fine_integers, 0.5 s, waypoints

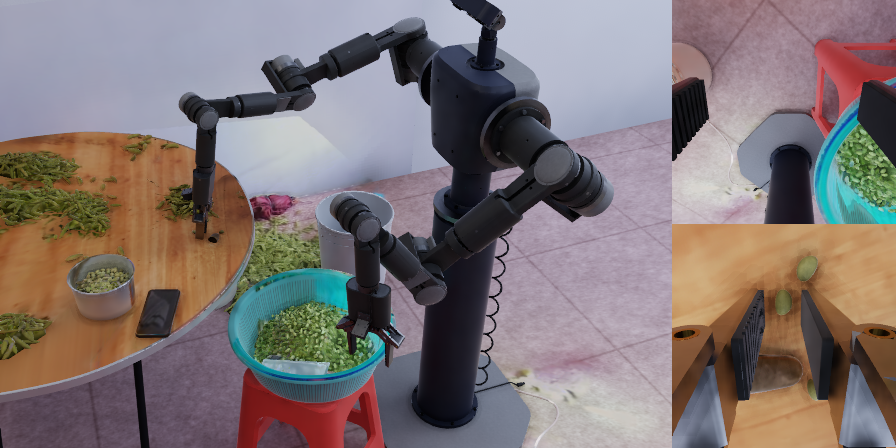R 689 -184 18, 13 -6 -99, -44 -90 0, 20. L 453 418 30, -5 2 -100, 66 -75 -5, 75. Camera 919 1472 1157, -29 -77 -56, -94 35 0
68864,-18431,1813,30241,-6998,2225,2006,45289,41788,3012,-29044,-11065,644,7480

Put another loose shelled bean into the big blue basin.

68975,-18353,1649,30267,-6993,2275,2136,45278,41776,3027,-29042,-11052,647,7480
